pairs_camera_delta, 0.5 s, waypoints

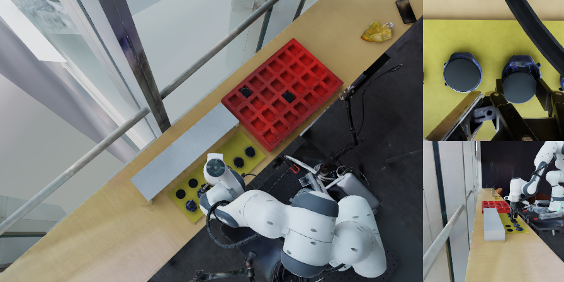R 14 183 1439, 0 27 96, -73 66 -18, 43. Camera 1466, 1 -28 -96

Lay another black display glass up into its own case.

position x=+4 y=+7 z=-9 rotation rx=-0.2 ry=-0.2 rz=+1.3 grip=-40
